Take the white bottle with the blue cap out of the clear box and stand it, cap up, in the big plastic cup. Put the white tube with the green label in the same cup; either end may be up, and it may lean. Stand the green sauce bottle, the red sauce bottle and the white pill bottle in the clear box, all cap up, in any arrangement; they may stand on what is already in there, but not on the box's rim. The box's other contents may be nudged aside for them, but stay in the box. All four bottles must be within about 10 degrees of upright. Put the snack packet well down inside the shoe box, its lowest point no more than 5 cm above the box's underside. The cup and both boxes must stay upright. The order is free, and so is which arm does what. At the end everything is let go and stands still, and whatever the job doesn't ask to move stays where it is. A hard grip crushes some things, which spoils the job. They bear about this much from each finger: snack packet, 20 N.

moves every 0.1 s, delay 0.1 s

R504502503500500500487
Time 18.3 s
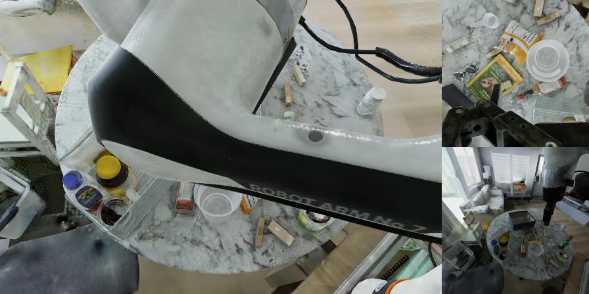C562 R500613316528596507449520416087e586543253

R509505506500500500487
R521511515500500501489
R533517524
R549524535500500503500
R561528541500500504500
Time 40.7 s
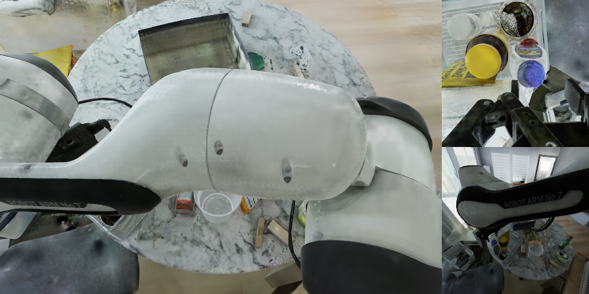C562 R421651313501600500430501428053e535574276

hold
hold
hold
hold
hold
R498506502500500501516
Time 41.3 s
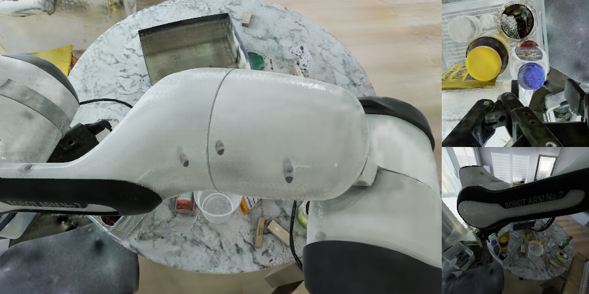C562 R421651312501600500430500428053e535573276

R498512503500500501516
R497526505500500501514
R497539506
R496544506
R495545505
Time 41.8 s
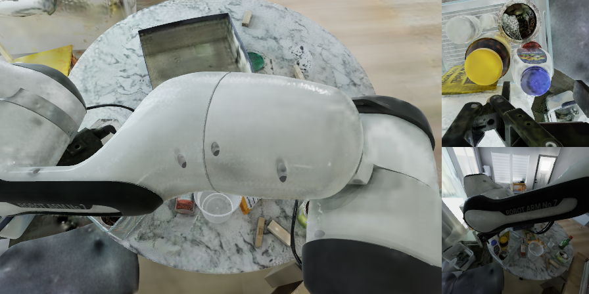C562 R422657313501600500430500429070e535574276

R494535503
R494525502
R493514502
R493507502
R493504502
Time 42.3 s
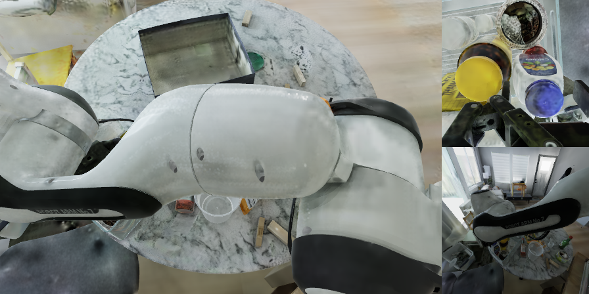C562 R422668314501600499430500429070e534576277

R494504502
R494504502
R494504502
R495504502
R496502502
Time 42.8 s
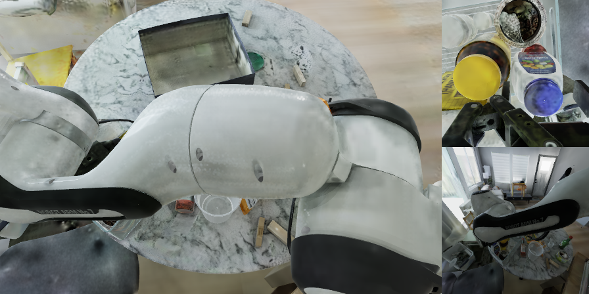C562 R421668314500600499430500429070e534576277

R497500502
R497499502
R498498501
hold
hold
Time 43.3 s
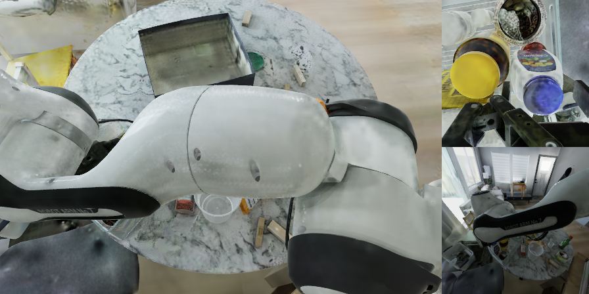C562 R421669314500600499430499429070e533577278

hold
hold
hold
hold
R502500500501500499460
R501500500501500499460
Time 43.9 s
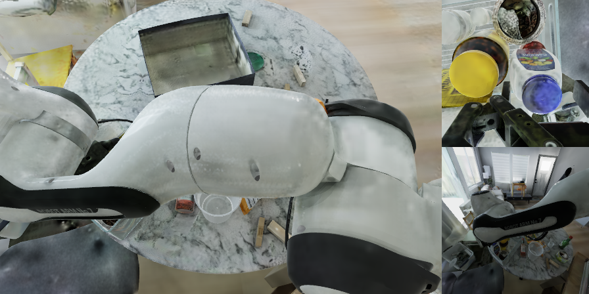C562 R420669314499600500430499428068e533577278

R501500500500500499460
R501500499500500499460
R500500499500500500460
R500500499500500500460
R500500500500500500460
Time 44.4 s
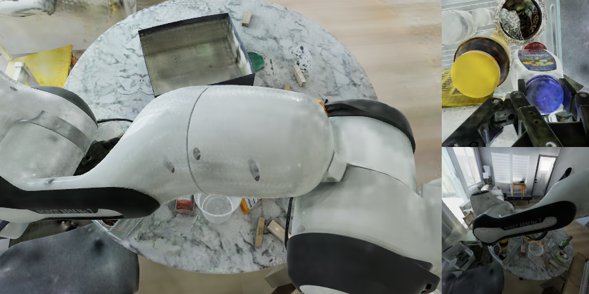C562 R421669314500600500431500428040e533577278

R500500500500500500460
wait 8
R500494500
R500488500
R500470500
R500454499
R500439499
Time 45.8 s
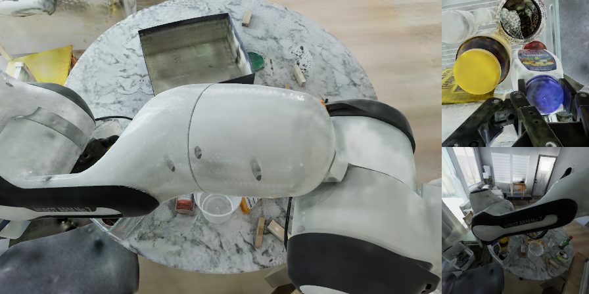C562 R420666315501600500430500428040e533577278

R501429498
R502431498
R503438498
R509448497500502500490
R515456497500504500490
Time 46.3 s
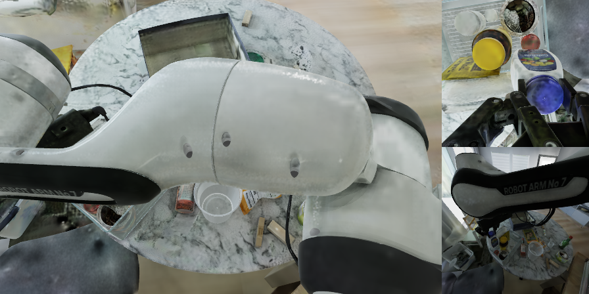C562 R421643315501600500430501429040e535573277

R535465496500509500490
R553470496500513501490
R576481496499518501490
R593490495499522501490
R603501493498525502490
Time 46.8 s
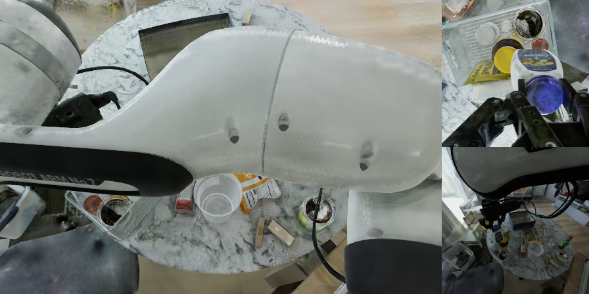C562 R432632316502600502422502437040e544564274

R609509490498527502490
R610516488498528503490
R609520487499528504490
R604521486499527505490
R600522486499525505490
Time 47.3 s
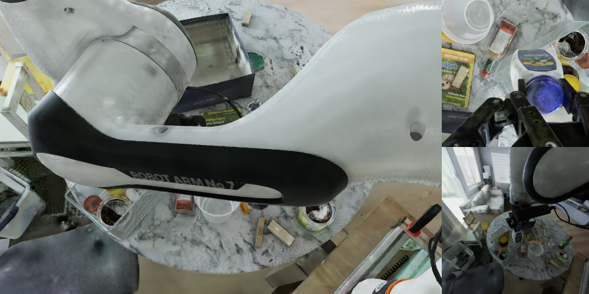C562 R465634317504600501407504463040e569548265

R589520486499522505490
R579519487500519506490
R563516488500515506490
R552514489500512506490
R537510491499510505490
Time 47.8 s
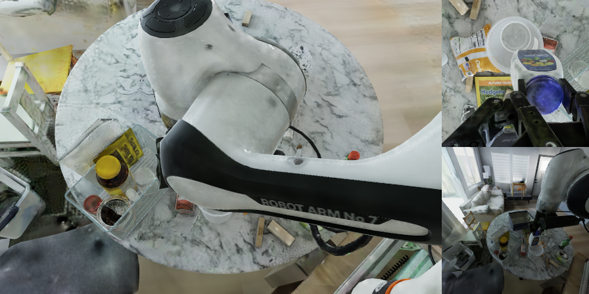C562 R493641315504600501401504483040e589543254

R526507492499508505490
R515505494499506505490
R508503495499505505490
R505502495499504505490
R504502496499504505490
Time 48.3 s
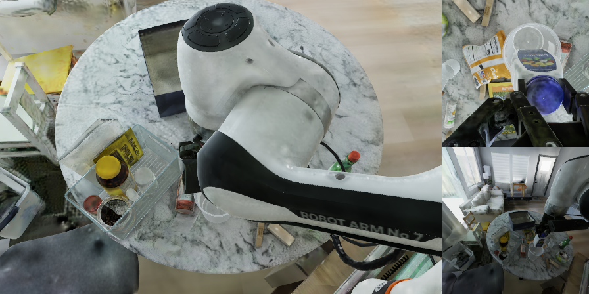C562 R500643314503600501401503488040e596542250

R503502496499504505490
R503502496499504505490
R504501497499503504490
R503500498500502502490
R502499498
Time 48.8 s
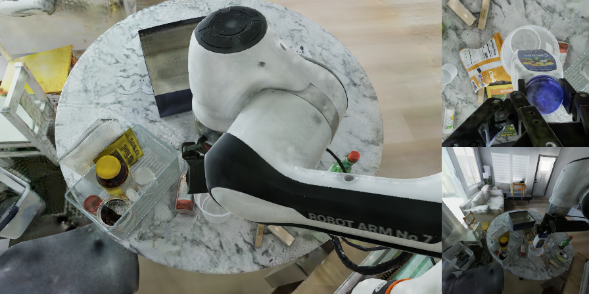C562 R501643313500600500400500491040e597542249

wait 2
R498501500
R498501500
R498501500
R498501500
R498501500
R498501501
R498501501
R499501501
R499500502
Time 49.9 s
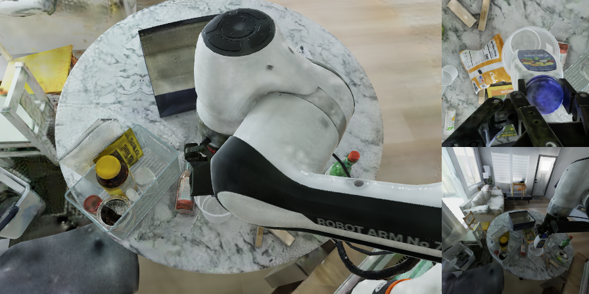C562 R501643312499600501400499491040e599543248

R498499502
R498499502
R499498502
R499499501
hold
hold
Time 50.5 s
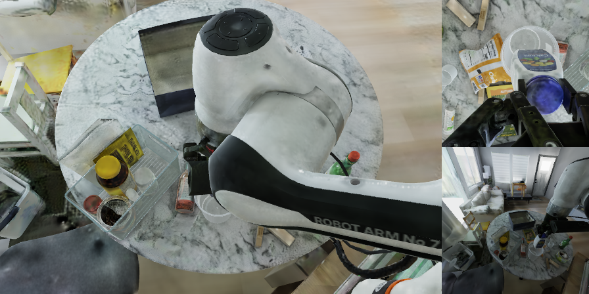C562 R501643312499600500400499491040e598543249

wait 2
R501502500
R500505501
R500513501
R499520501
R500532501
R502541500
R503549499
R504553498
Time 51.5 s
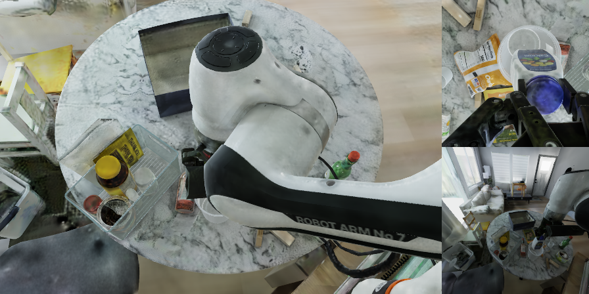C562 R500651313499600500400500491040e594542251

R504555497
R504555496
R505553495
R505551495
R505542495
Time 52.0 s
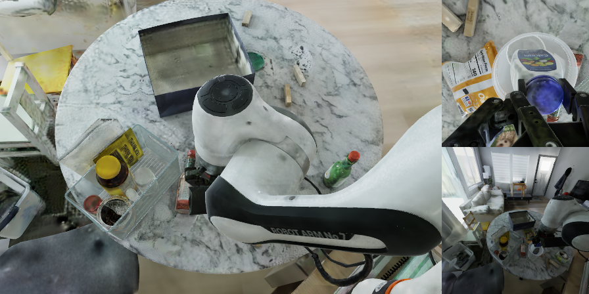C562 R500671312500600500400500491040e586543257

R505534496
R504524497
R505516498
R505509499
R505504499
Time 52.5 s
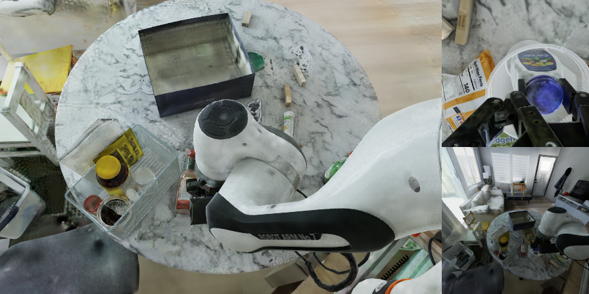C562 R500682311500600499400500492040e579544261

R505502499
R506501499
R506501499
R506501499
R506500499
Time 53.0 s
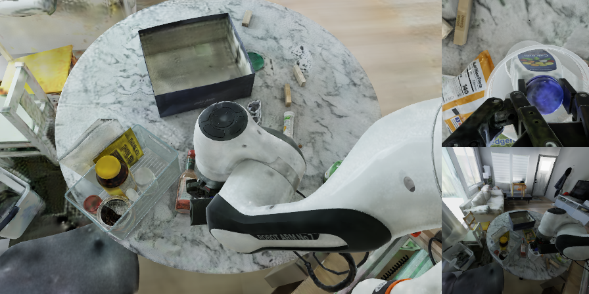C562 R500683311500600499400499492040e579544262

R505499500
R504498500
R502497500
R501497500
R500497500
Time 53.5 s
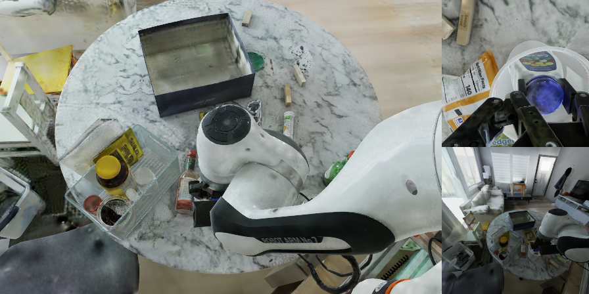C562 R501683311500600500400500491040e579544261

hold
hold
hold
hold
R500501500499500500514
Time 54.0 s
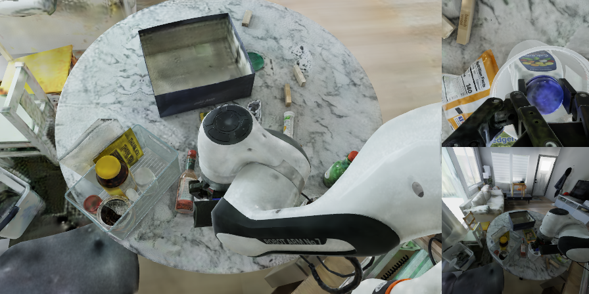C562 R501683311499600501400499491040e580544261

R500501500499500500512
R500501500499500500512
R500501499499500500507
hold
hold
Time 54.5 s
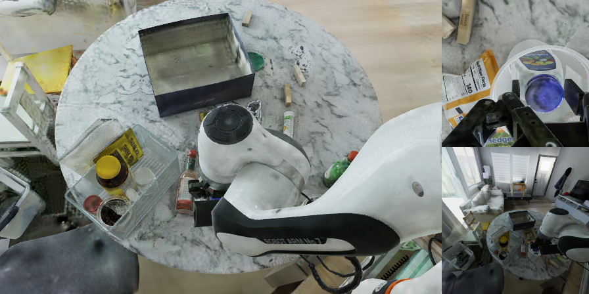C562 R501683311499600501400499491052e580544261

hold
hold
hold
hold
hold
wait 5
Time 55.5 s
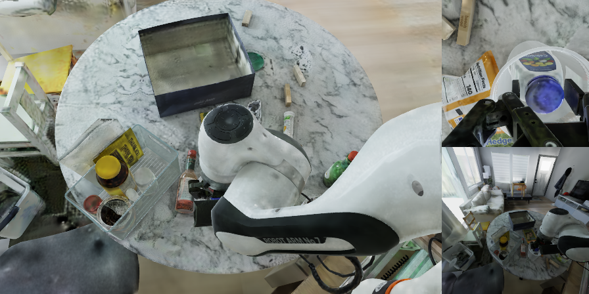C562 R501683311499600500400499491052e580544261

hold
R500495501
R500489501
R500475501500497500500
R499462502499494500500
R501453505496483499500
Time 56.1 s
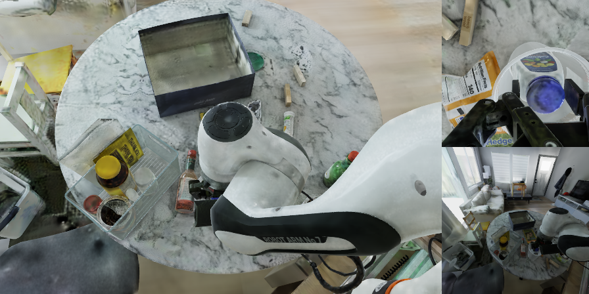C562 R501681310500600499401500490052e581544260

R503450508494473499500
R507457514492466499500
R510465518491463500500
R512478521490462500500
R512487523489462501500
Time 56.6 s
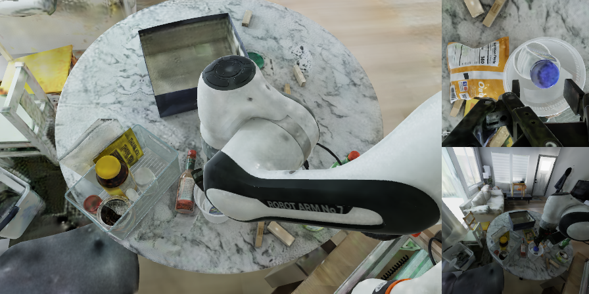C562 R505667314503599491411499455052e587543258

R512495524489462501500
R511501525488462502500
R510507526488462502500
R509511527487462503500
R509514527487462504500
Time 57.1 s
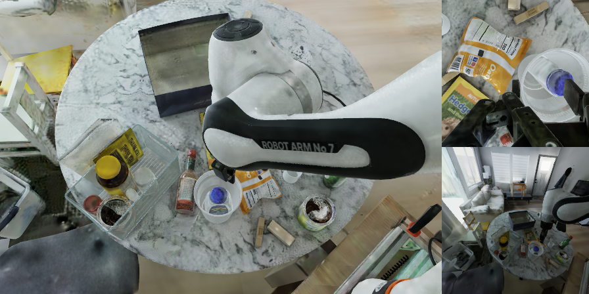C562 R511665320508597478444486419052e584544263

R509515527486462505500
R509518526486463506500
R509519525486463507500
R508522523486465508500
R508523522486467508500
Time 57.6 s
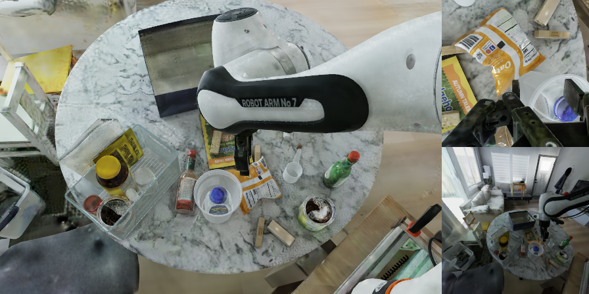C562 R517671327514593466490467406052e576547271

R506523519487471507500
R505523516489475507500
R502521513491480506500
R501520509492483505500
R499514507495488503500
